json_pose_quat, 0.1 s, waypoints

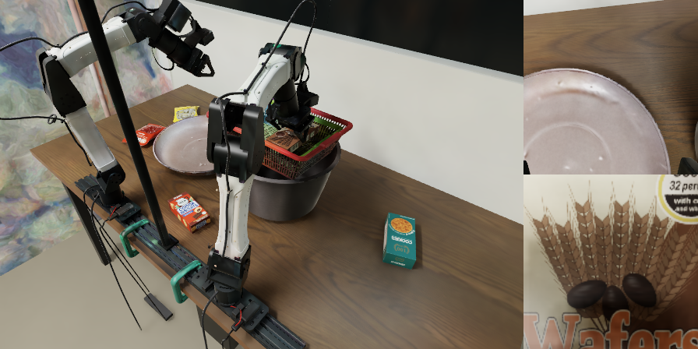R 373 -153 269, 33 -2 -94, -4 -100 1, 70. L 369 182 362, 72 -9 -69, -12 -99 0, 59. Camera -283 -571 759, 60 48 -64, 63 -77 1
{"right": {"position": [0.373, -0.153, 0.269], "rotation": [0.007, 0.986, -0.019, 0.168], "gripper": 0.070}, "left": {"position": [0.369, 0.182, 0.362], "rotation": [0.022, 0.917, -0.057, 0.395], "gripper": 0.059}}

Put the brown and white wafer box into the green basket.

{"right": {"position": [0.367, -0.154, 0.257], "rotation": [0.002, 0.984, -0.011, 0.177], "gripper": 0.068}, "left": {"position": [0.370, 0.182, 0.362], "rotation": [0.019, 0.916, -0.053, 0.398], "gripper": 0.060}}
